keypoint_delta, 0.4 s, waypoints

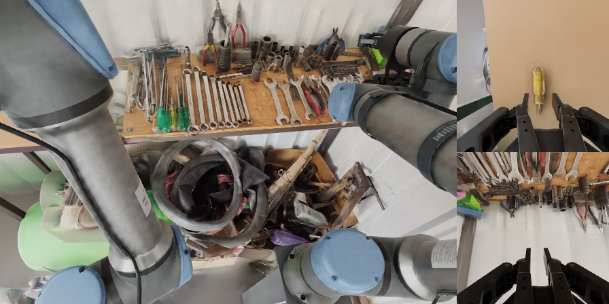R 398 423 638, -7 49 87, -100 -1 -7, 21. L -465 697 594, -25 97 -2, -4 1 100, 38. Camera 757, 6 85 53, 100 -7 0

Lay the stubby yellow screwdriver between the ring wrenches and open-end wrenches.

R500500500496500500505500501 L483538499498499505500499496
